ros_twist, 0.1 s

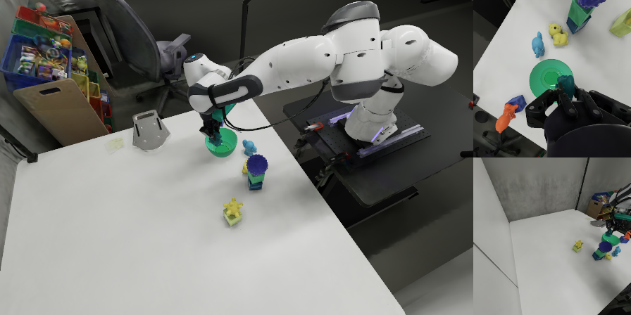R 584 -237 147, -9 16 -98, 81 59 2, 29. Camera 774 399 894, -24 -54 -81, -91 41 0

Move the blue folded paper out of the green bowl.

twist: {linear: {x: 0.191, y: 0.164, z: -0.074}, angular: {x: -0.02, y: -0.02, z: -0.13}}
gripper: {position: 0.000}
